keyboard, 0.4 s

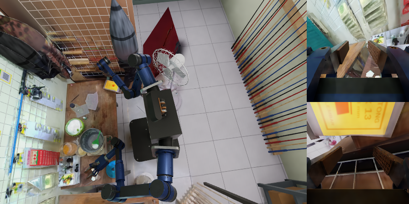R -419 1471 805, 9 98 20, -97 4 22, 67. L -496 1322 -101, -76 14 -64, -52 46 72, 43. Camera 1516, 0 94 34, 100 0 0

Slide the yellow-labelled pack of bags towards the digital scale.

R> a5 f6 w1 q1 L> d5 w2 i1 q1 j1
